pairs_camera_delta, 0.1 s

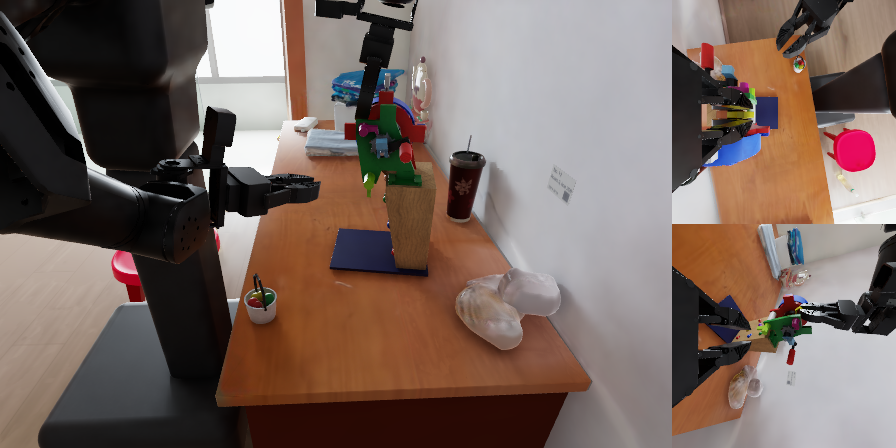R -45 -65 701, 80 -11 58, 57 41 -71, 21. L 54 -224 800, -18 83 52, 14 -50 85, 20. Camera 552, -1 -86 -51

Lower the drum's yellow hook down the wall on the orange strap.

R: position x=+0 y=+0 z=+0 rotation rx=+0.0 ry=-0.1 rz=+0.0 grip=+1 | L: position x=-2 y=+6 z=+5 rotation rx=+0.0 ry=-0.2 rz=+0.1 grip=-1
